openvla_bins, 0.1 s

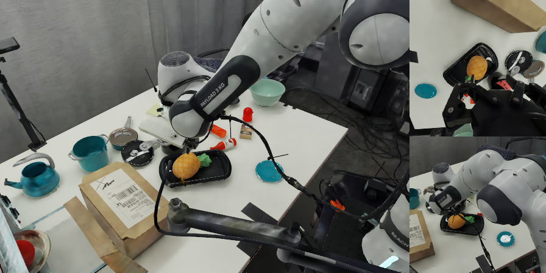R -93 33 921, -7 63 77, -89 -38 24, 88. Camera 747, 0 -77 -64

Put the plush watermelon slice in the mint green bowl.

126 122 132 128 118 118 187
